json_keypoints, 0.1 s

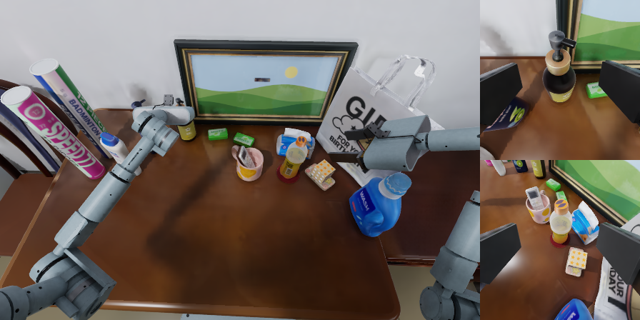R 638 -282 282, 45 55 -70, 77 -63 0, 88. L 844 222 199, 76 1 -65, 1 -100 0, 88. Base. Head 0 57. Camera 262 0 785, 54 0 -84, 1 -100 1
{"right": {"points": [584.0, -348.0, 366.8, 596.0, -247.6, 282.7, 679.4, -315.8, 282.1]}, "left": {"points": [753.2, 221.8, 277.6, 844.6, 168.7, 199.3, 843.9, 276.3, 199.4]}, "base": [0.0, 0.0, 0.000], "head": [0.001, 1.000]}

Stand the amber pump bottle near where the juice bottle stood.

{"right": {"points": [583.9, -347.9, 366.8, 595.8, -247.5, 282.6, 679.4, -315.8, 282.1]}, "left": {"points": [759.4, 225.8, 274.5, 847.4, 166.7, 196.7, 853.7, 274.2, 196.6]}}
